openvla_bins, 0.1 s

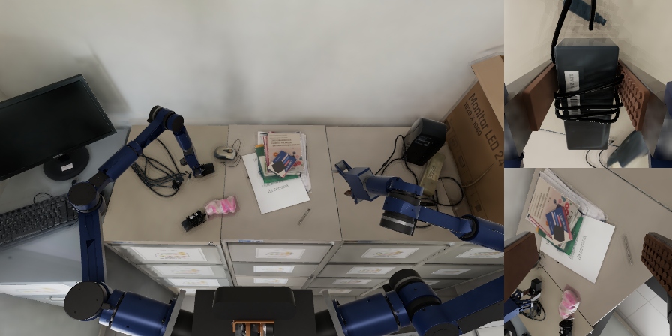R 287 43 954, -13 0 99, 50 87 7, 74. L -232 13 1283, 8 51 86, -30 -81 51, 43. Camera 1134, -1 -53 -85

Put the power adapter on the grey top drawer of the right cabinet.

108 127 137 113 120 141 252 134 122 116 128 128 128 0
